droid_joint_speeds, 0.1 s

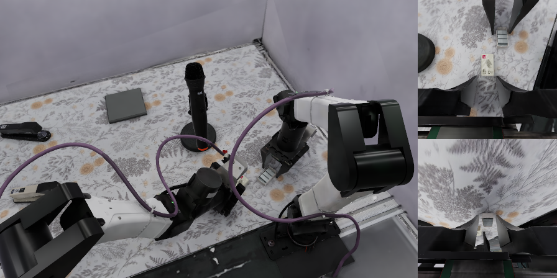R joints -14 83 42 -50 0 51, 190 -324 17, -1 0 -100, -91 -42 1, 42. L joints -73 116 59 26 -6 -4, 168 -177 19, 36 -78 -51, -91 -42 -1, 50. Camera -124 -19 729, 55 -19 -82, -34 -94 -1

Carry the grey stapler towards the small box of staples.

[0.02, -0.09, 0.10, -0.11, 0.00, -0.04, 0.54, -0.04, -0.34, -0.16, -0.18, -0.09, -0.07, 0.45]
